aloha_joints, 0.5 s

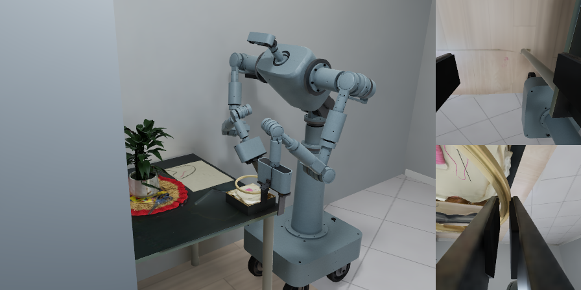R joints -31 108 -156 99 25 -90 -28, 288 157 118, -14 56 -82, -97 -23 0, 8. L joints -155 -90 102 -113 -7 132 -16, 450 403 123, -1 -2 -100, 0 -100 2, 88. Camera 1384 1421 873, -52 -78 -34, -83 56 0
[-2.711, -1.564, 1.778, -1.964, -0.130, 2.296, -0.281, 1.00, -0.533, 1.877, -2.719, 1.726, 0.431, -1.568, -0.489, 0.09]

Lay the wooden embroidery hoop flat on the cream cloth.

[-2.717, -1.560, 1.773, -1.958, -0.134, 2.295, -0.277, 0.99, -0.551, 1.881, -2.710, 1.737, 0.397, -1.561, -0.470, 0.00]
